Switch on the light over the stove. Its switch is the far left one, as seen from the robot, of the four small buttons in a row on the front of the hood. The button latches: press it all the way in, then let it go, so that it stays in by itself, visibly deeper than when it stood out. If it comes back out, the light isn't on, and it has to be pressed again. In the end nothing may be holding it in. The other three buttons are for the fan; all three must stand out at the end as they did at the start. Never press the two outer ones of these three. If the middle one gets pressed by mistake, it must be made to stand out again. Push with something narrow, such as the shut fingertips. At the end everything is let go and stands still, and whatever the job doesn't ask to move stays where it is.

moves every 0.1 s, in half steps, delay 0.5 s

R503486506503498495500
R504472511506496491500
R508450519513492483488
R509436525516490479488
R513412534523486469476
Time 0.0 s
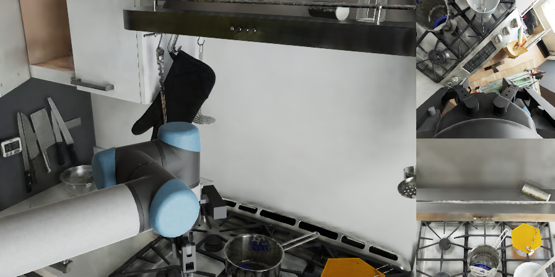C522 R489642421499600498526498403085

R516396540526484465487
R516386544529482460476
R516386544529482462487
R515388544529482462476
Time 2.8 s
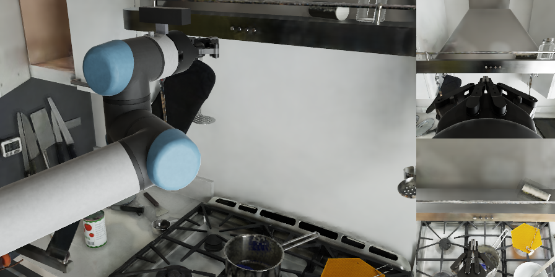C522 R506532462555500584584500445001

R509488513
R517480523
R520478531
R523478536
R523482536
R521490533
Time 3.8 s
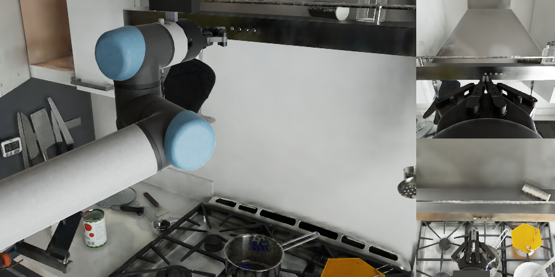C522 R510528468555500584584500445001

R505500513
R504500509
R502502508
R501502506502500502499
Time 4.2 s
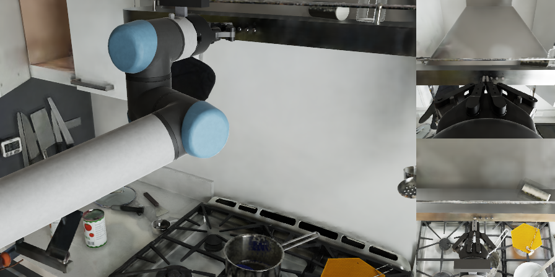C522 R514526473555500584584500445001

R501502506503500504499
R501502506503500506499
R501502504503500506499
R501502504503500506499
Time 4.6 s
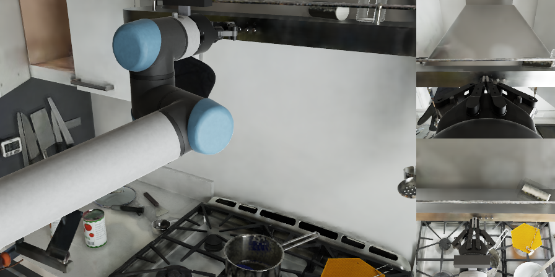C522 R515526475555501584584500445001

R501502504503500506499
R501502504503500507499
R501502504505500507499
R501502504503498507499
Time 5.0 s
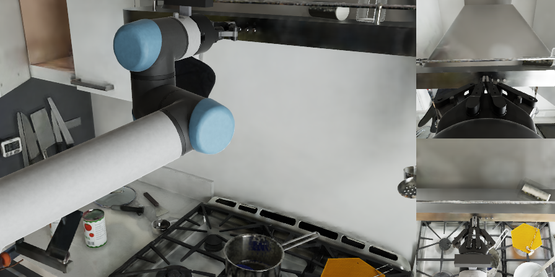C522 R515526475555500584584503445001

R498504502503498506499
R498504502
R500504502
hold
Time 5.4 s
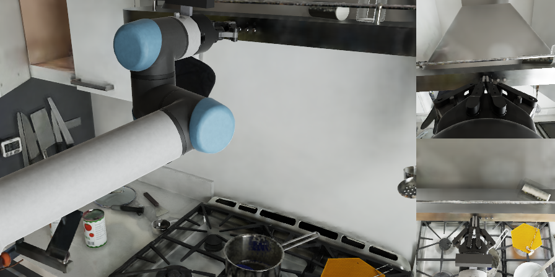C522 R515526475555500583583507445001

hold
R497502496
R495502493
R486504482500500500514
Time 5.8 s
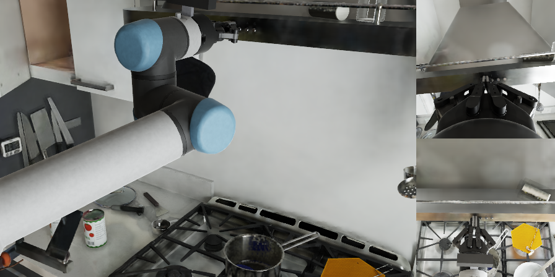C522 R515526475555500584583510446001

R483504473500500500507
R474510460497500496537
R471514455497500493526
R466520451494502491540
R469522453494502491540
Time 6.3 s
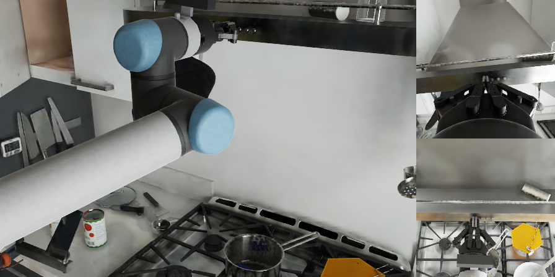C522 R515526475554500584583510446001

R472520459494500491540
R477516466497500493539
R485510474497500494527
R488506482497500496515
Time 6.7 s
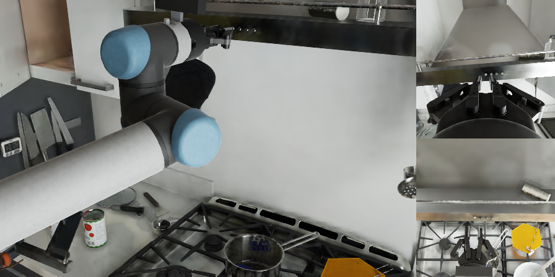C522 R510529468554500584584507446028

R494504489
R497502494
hold
hold
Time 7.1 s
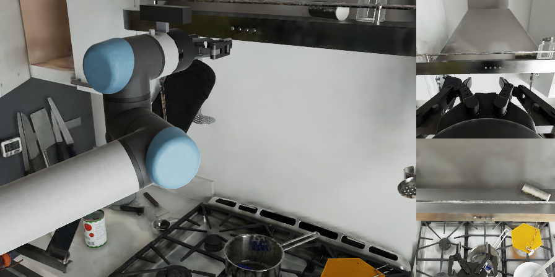C522 R506532461555500584584502445076

hold
hold
hold
hold
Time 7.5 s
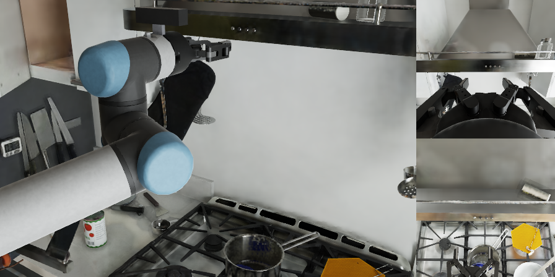C522 R505533460554500584584500446085

hold
hold
hold
hold
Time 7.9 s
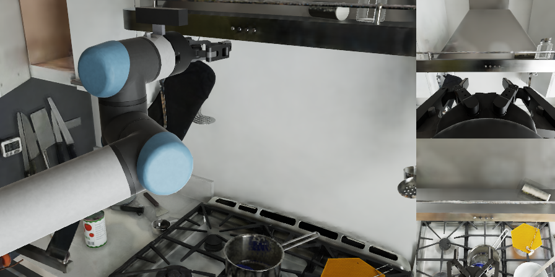C522 R505533460554500584584500446085

hold
hold
hold
hold
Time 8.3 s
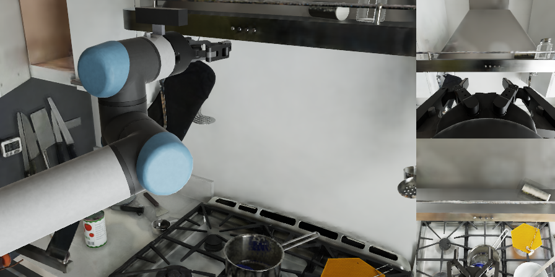C522 R505533460554500584584500446085

done
